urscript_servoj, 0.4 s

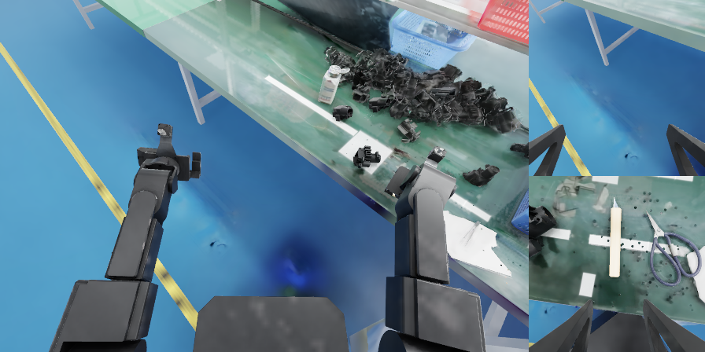R joints -6 0 -12 -92 5 -24 72, 507 -335 71, 35 -26 -90, -59 -81 0, 49. L joints 5 -9 -1 87 0 1 -34, 601 269 102, 84 9 -54, 1 -99 -16, 99. Torso joints 20. Base. Camera 220 26 618, 52 1 -85, 1 -100 0
servoj([-0.1034, 0.0027, -0.2174, -1.5992, 0.0803, -0.4106, 1.2583]) # right
rq_move(130) # right
servoj([0.0831, -0.1522, -0.0140, 1.5138, -0.0040, 0.0110, -0.6010]) # left
rq_move(2) # left
set_torso([0.020])
set_base([0.000, 0.000, 0.0000])

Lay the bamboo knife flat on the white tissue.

servoj([-0.0880, -0.0069, -0.2362, -1.5992, 0.0803, -0.4291, 1.2440]) # right
rq_move(137) # right
set_base([0.000, 0.000, -0.0007])
